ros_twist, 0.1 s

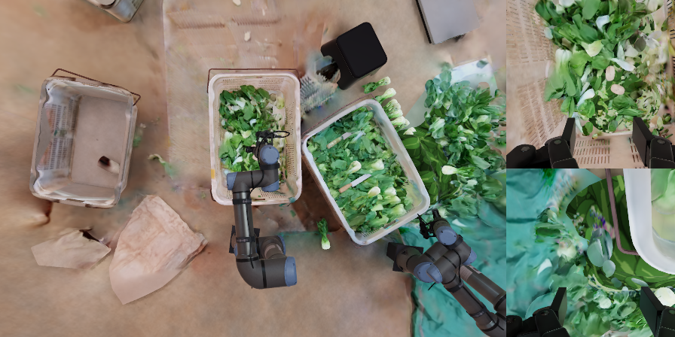R 297 -479 427, 10 -38 -92, 89 44 -9, 66. L 535 503 462, 3 12 -99, 0 -99 -12, 53. Camera 565 617 2193, -7 -6 -100, 13 -99 5

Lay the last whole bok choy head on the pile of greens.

right_twist: {linear: {x: -0.208, y: 0.190, z: 0.011}, angular: {x: 0.02, y: 0.07, z: 0.44}}
right_gripper: {position: 0.066}
left_twist: {linear: {x: 0.000, y: 0.000, z: 0.000}, angular: {x: 0.00, y: 0.00, z: 0.00}}
left_gripper: {position: 0.052}
